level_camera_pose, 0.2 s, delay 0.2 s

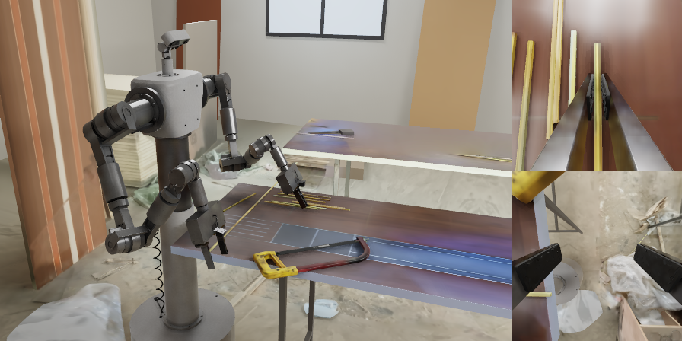R -127 808 1366, 25 96 -11, -35 -1 -94, 94. L 208 840 1871, 47 86 -17, -33 -1 -94, 9. Camera 867, 0 34 94, 100 0 0
R468702592525596489465499406094 L552710718547586483467499406009

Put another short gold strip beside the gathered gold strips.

R468702592525596489465499406093 L553712718547587484466501406000
